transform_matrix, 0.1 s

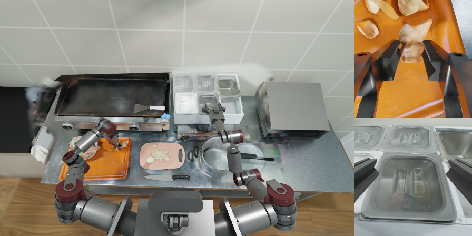R 702 -230 361, 94 6 -34, 6 -100 0, 80. L 481 446 75, -3 -4 -100, -41 -91 5, 28. Camera -109 -4 1399, 55 1 -83, 3 -100 1
right matrix: 0.343 0.058 0.937 0.702 0.018 -0.998 0.056 -0.230 0.939 -0.002 -0.344 0.361; gripper: 0.080
left matrix: 0.910 -0.414 -0.026 0.481 -0.415 -0.909 -0.043 0.446 -0.006 0.050 -0.999 0.075; gripper: 0.028

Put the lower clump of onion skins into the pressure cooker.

right matrix: 0.345 0.057 0.937 0.702 0.016 -0.998 0.055 -0.230 0.938 -0.004 -0.345 0.361; gripper: 0.081
left matrix: 0.960 -0.265 -0.085 0.469 -0.278 -0.929 -0.243 0.369 -0.015 0.257 -0.966 0.092; gripper: 0.017
